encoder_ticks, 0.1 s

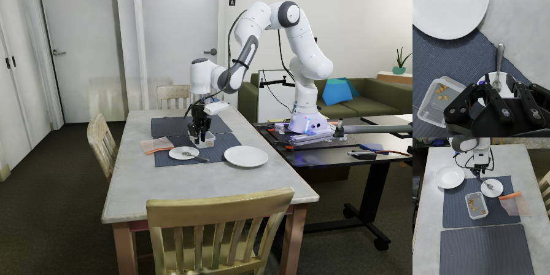R joints 11 30 8 -110 -6 141 68, 596 203 92, 0 2 -100, 73 68 2, 40. Camera 773 1349 574, -16 -91 -37, -98 17 0
2175,2393,2134,793,1985,3651,2819,40

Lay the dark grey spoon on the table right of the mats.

2187,2420,2123,839,1976,3626,2841,40
